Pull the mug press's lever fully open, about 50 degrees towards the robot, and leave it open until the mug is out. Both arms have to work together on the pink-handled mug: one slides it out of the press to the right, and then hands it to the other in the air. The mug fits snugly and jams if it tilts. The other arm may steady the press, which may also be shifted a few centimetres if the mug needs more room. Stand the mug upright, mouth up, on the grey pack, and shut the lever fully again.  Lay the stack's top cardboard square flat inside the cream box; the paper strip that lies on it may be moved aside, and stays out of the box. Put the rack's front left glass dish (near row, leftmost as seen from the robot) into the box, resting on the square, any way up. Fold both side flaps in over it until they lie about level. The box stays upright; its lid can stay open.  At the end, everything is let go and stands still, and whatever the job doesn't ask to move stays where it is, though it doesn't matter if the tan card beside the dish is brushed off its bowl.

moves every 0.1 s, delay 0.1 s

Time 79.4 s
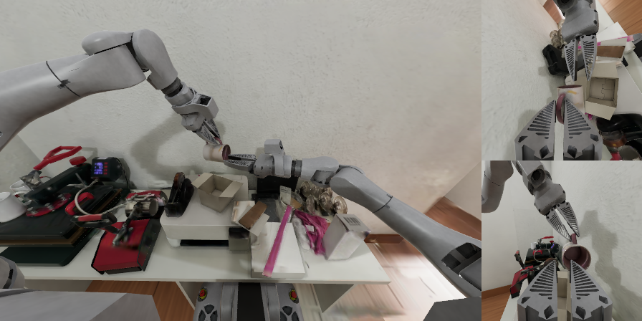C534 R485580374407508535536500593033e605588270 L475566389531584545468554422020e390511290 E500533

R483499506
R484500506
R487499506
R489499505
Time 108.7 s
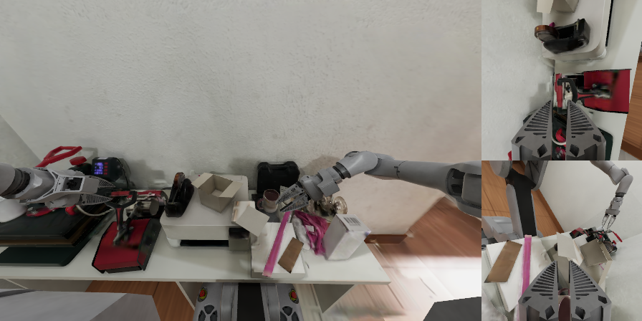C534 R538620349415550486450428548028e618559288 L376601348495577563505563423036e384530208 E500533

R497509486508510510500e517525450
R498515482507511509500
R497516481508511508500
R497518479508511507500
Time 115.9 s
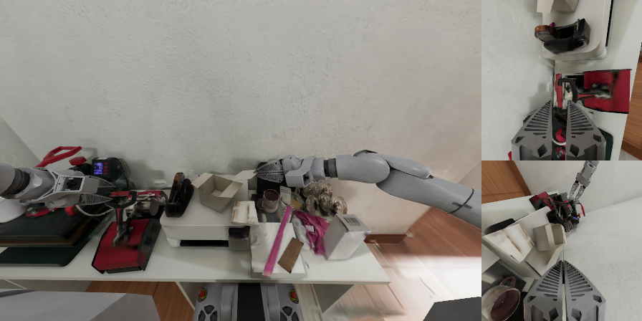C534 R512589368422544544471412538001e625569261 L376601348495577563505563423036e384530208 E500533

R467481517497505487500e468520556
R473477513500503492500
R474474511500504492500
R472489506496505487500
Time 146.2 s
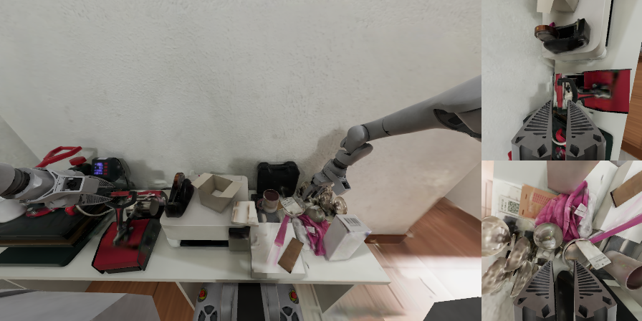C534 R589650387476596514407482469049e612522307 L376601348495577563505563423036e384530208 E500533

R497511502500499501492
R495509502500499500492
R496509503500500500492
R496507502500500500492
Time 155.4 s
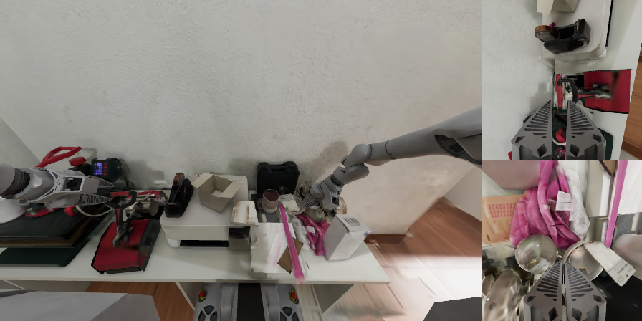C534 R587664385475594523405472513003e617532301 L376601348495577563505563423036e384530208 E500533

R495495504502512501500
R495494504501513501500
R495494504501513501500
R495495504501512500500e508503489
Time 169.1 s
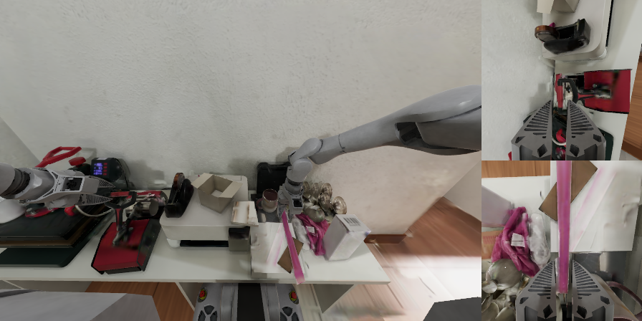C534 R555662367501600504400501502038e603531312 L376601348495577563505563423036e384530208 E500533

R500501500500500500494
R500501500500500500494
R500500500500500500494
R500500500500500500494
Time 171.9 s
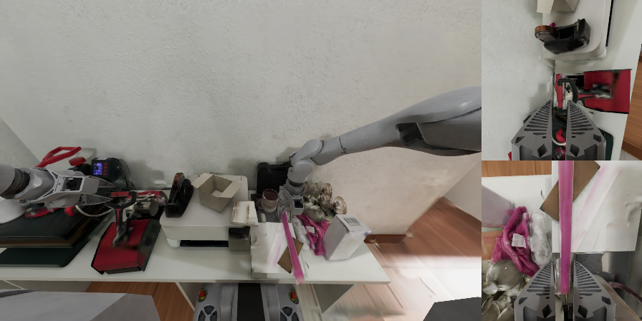C534 R556663367501600505400501503047e604531312 L376601348495577563505563423036e384530208 E500533

R499504499
R499503499
R500502499
R500502499
R499502499
R499502499
hold
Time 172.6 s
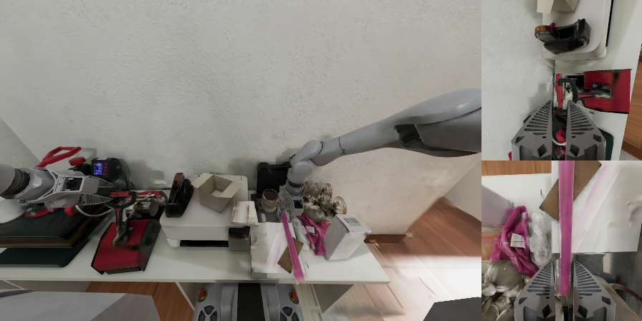C534 R556664367502600504400501503047e604532312 L376601348495577563505563423036e384530208 E500533

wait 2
R500500500500500500495
R500500500500500500495
R500500500499500500494
R500500499499500500494
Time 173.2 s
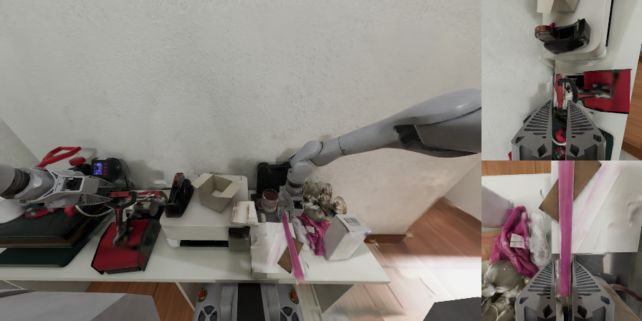C534 R556664367502600505400502503041e604532312 L376601348495577563505563423036e384530208 E500533

R499500498499499501495
R499500498500499501494
R501500499500500500494
R500500501500500500494
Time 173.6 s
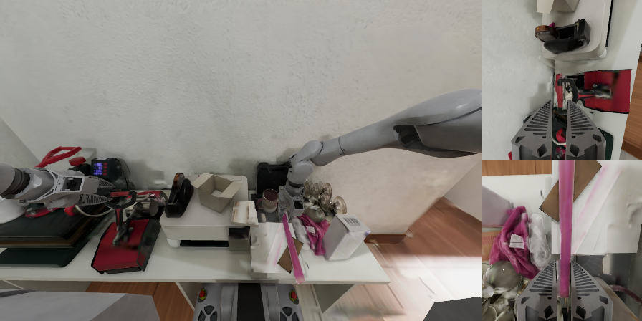C534 R556664366501600504400501502031e604532312 L376601348495577563505563423036e384530208 E500533

R501500502500500500494
R500500501500500500494
R499500499500500500494
hold
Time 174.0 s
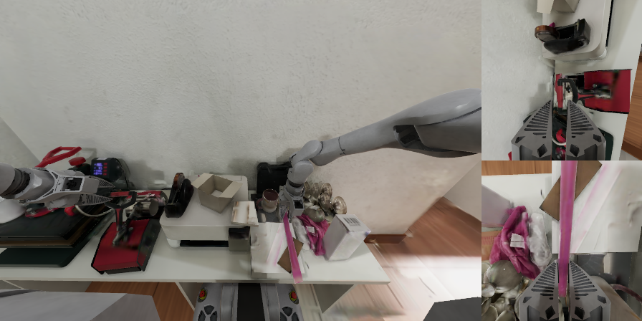C534 R556664367501600504400501502024e604532312 L376601348495577563505563423036e384530208 E500533

hold
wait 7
R500498499500502500500
R500495497500504500500
R499496497500505500500
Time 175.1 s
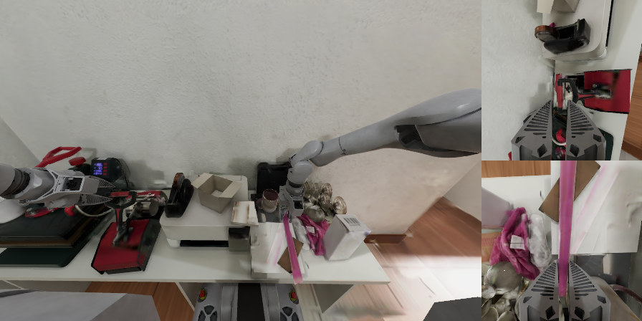C534 R556664366501600504400501505023e604532312 L376601348495577563505563423036e384530208 E500533

R499498497500507500500
R499500497500508500500
R499499497500507500500
R498499498500507500500
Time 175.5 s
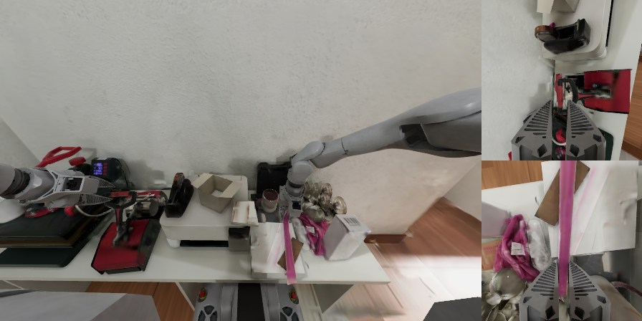C534 R556663364502600503401502515023e606532311 L376601348495577563505563423036e384530208 E500533

R498500498501507501500
R498500499501508501500
R499500498500508500500
R499500500500507500500
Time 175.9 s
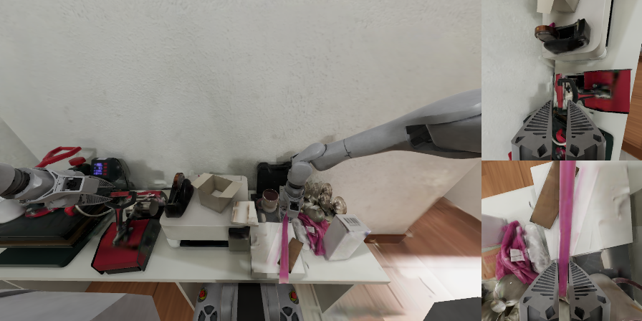C534 R556663363502600504403501524023e607532310 L376601348495577563505563423036e384530208 E500533

R499501499500507500500
R500502499500507500500
R499502500500506500500
R500502501499506500500
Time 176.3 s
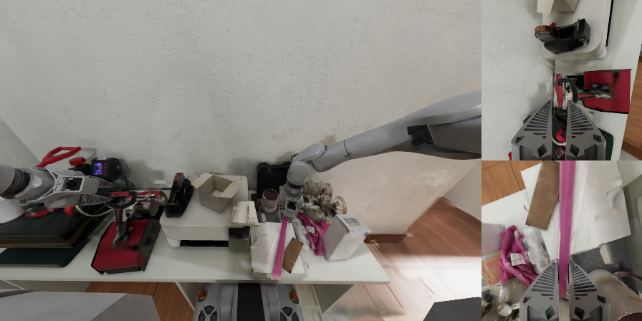C534 R556663364503600504406501534023e607532310 L376601348495577563505563423036e384530208 E500533

R500502501499506501500
R501503502500506500500e502507498
R501503502500507500500
R501503499500504500500
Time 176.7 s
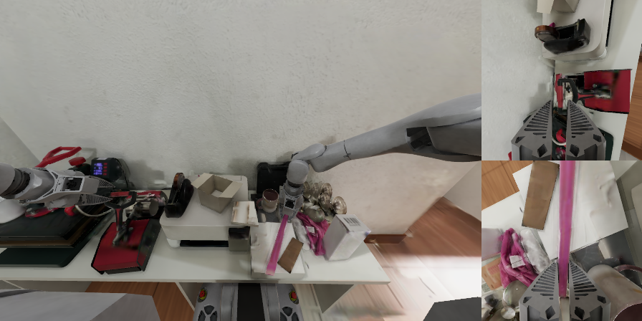C534 R556663365503600503410501543023e607534309 L376601348495577563505563423036e384530208 E500533

R500502499
hold
hold
hold
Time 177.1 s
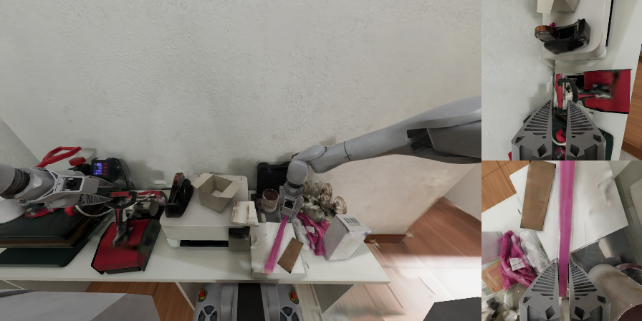C534 R556663364503600503410501544023e608534309 L376601348495577563505563423036e384530208 E500533

R500501500500500500512
R499501500500500500512
R499500500500500500508
hold
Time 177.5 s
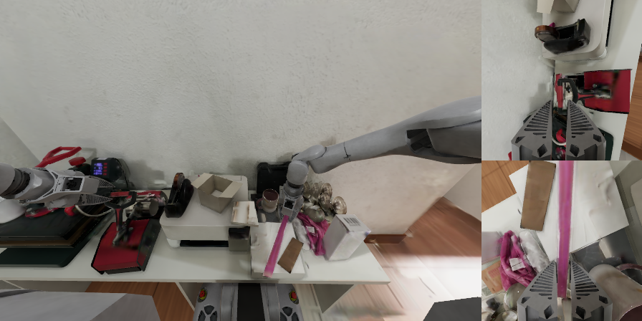C534 R556663364503600503410501544033e608534309 L376601348495577563505563423036e384530208 E500533

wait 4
R500493500
R500486500
R505476500
R510469499
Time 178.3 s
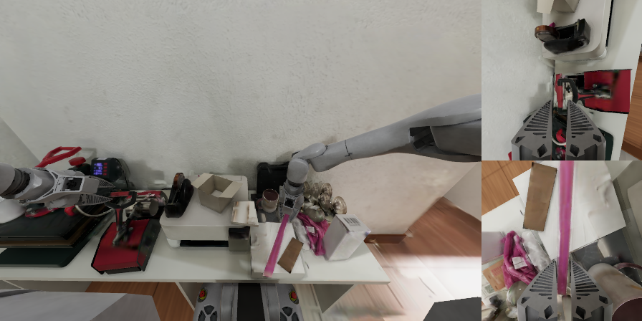C534 R557659364503600503410502544033e609532308 L376601348495577563505563423036e384530208 E500533

R517466499
R523466500499502501500
R530476504499505501508
R534486509499507501508
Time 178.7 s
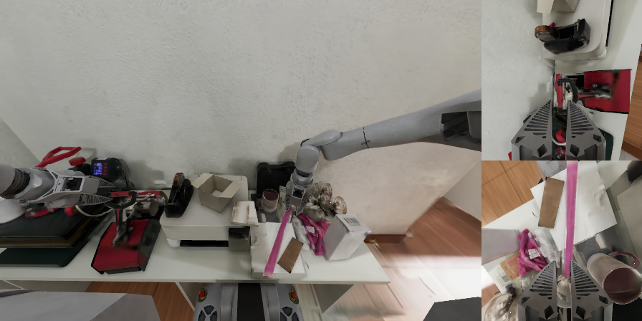C534 R565647365502600503411501546036e615527304 L376601348495577563505563423036e384530208 E500533

R528493507499506501505
R528496508498507501507
R533497510498508501507
R529498509499507500504
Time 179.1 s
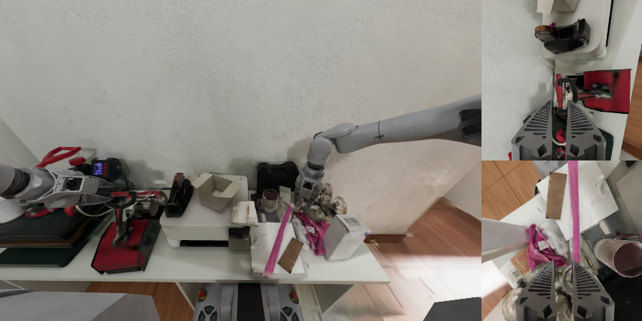C534 R576644370501600502416500555044e617526301 L376601348495577563505563423036e384530208 E500533

R528499507498507500507
R532499508497508501507
R528500507498507501505
R526499508499507501507
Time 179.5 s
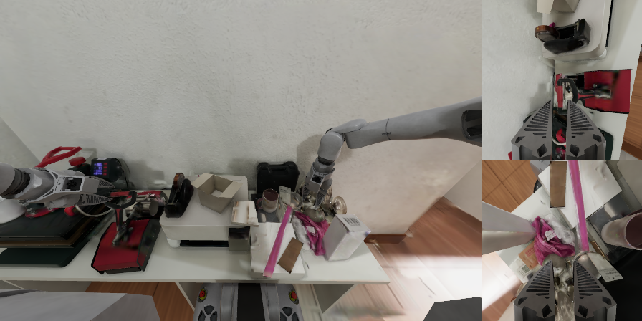C534 R588643373501600500422501563050e618527300 L376601348495577563505563423036e384530208 E500533

R528498509499507501507
R526499509499506501505
R519507506498505501505
R513512504498504501500
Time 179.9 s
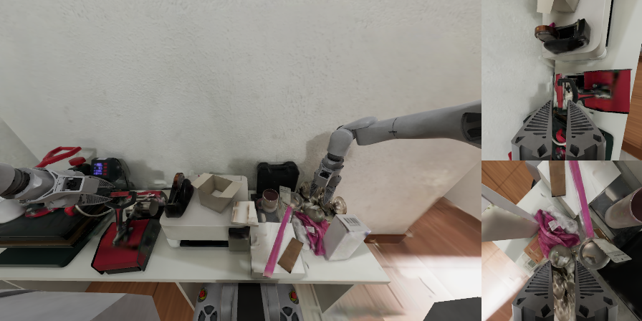C534 R598643377500600499428501569057e618529301 L376601348495577563505563423036e384530208 E500533

R511514502
R505510501500501501500
R500509500
R499509499
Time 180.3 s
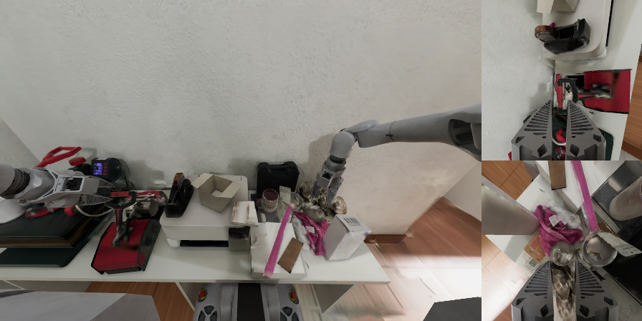C534 R600647378500600498430501571059e616532302 L376601348495577563505563423036e384530208 E500533

R500510499
R501509500
R501508501
R500507500
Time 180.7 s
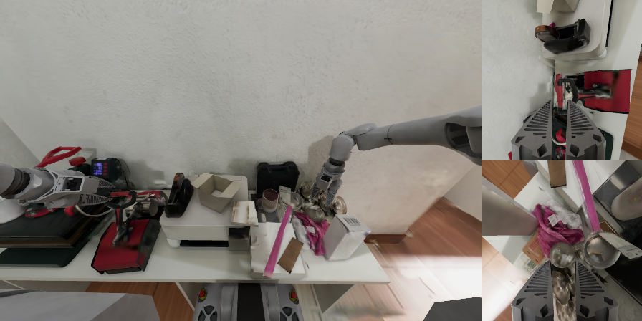C534 R601650378500600498430501571059e616533302 L376601348495577563505563423036e384530208 E500533

R499507500
R499507500
R500504500
hold
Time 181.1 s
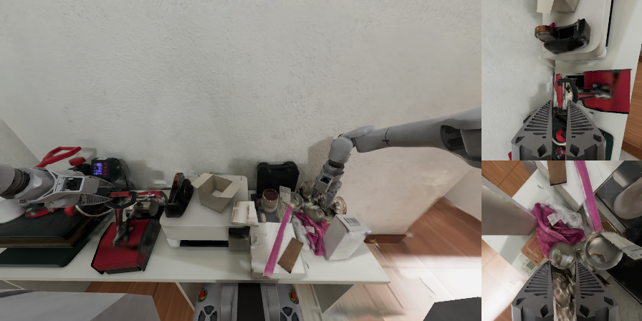C534 R601652378500600498430501571059e615534303 L376601348495577563505563423036e384530208 E500533

hold
hold
R500507501498507503500
R500512501495513506500
R501516498494515506495
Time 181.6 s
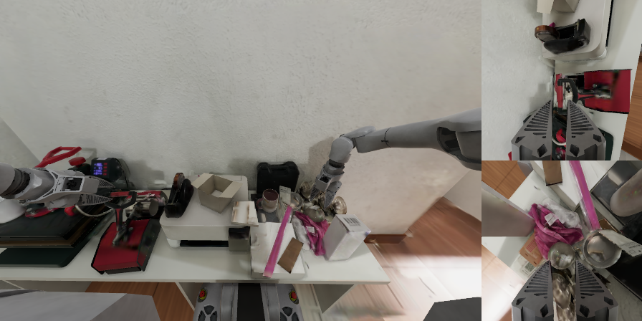C534 R600653379495600496437500578059e613538304 L376601348495577563505563423036e384530208 E500533

R501517497494514506495
R501513496496509504500
R501511495498503501500
R498509497
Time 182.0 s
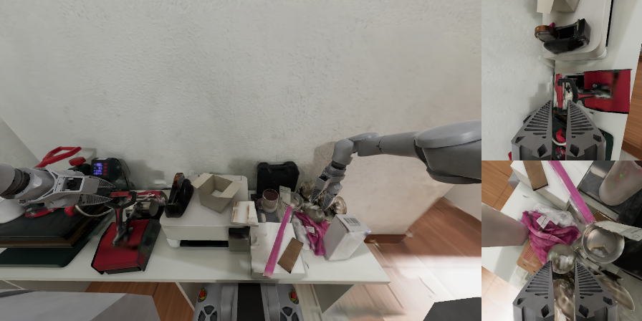C534 R601658378489599492447501585054e609545306 L376601348495577563505563423036e384530208 E500533

R498505499
R497505499
R497505500
R499505500
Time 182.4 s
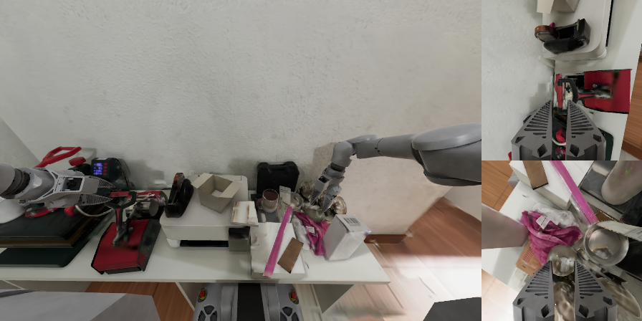C534 R601660378489599492448501585054e608546306 L376601348495577563505563423036e384530208 E500533

R498505500
R497506500
R497505499
R498503499500500501495
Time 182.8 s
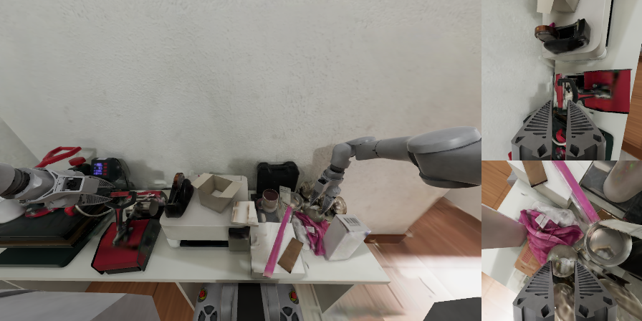C534 R600661378489599492448501585054e607548306 L376601348495577563505563423036e384530208 E500533

R499501500500500501495
R499500500500500500492
R497500500499500500492
R499499501500500500492
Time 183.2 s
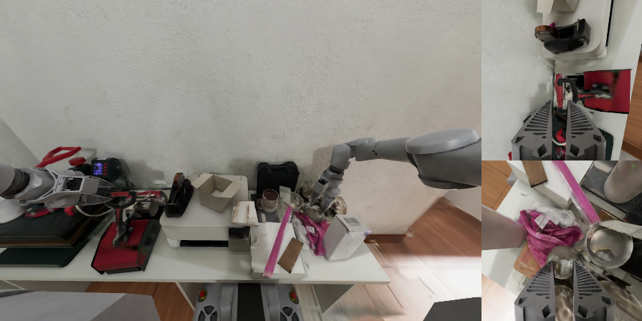C534 R600662378489599492448501585044e607548306 L376601348495577563505563423036e384530208 E500533

R500500499500500500492e500498501
R500500499500500500492
R502500502500501500492
R501500501500500500495
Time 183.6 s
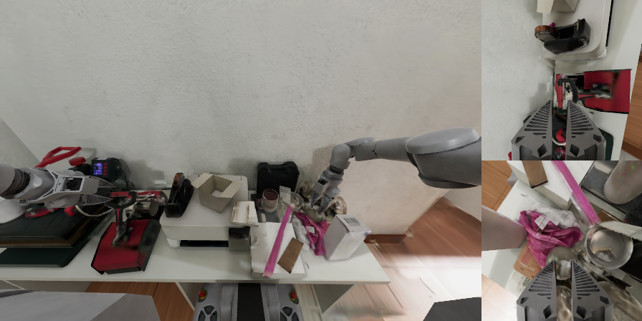C534 R600662378488599492448501585037e607548306 L376601348495577563505563423036e384530208 E500533

R499501499500500500495
R498500499500500500506
R502500501
R502500501
